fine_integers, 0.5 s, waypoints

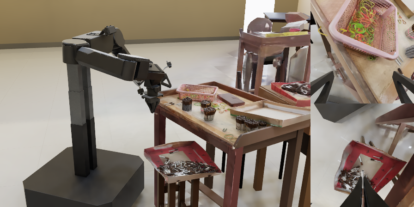R 375 -84 13, 0 -1 -100, 42 91 -1, 2. L 368 224 65, 78 -3 -63, 27 -89 37, 99. Camera 998 -1725 695, -33 88 -34, 94 35 0
37452,-8366,1261,-6762,-30651,104,227,36770,22375,6465,25777,6080,12146,9895

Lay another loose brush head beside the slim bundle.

37674,-1934,5566,2818,-31274,12,0,36770,22374,6465,25777,6080,12146,9887
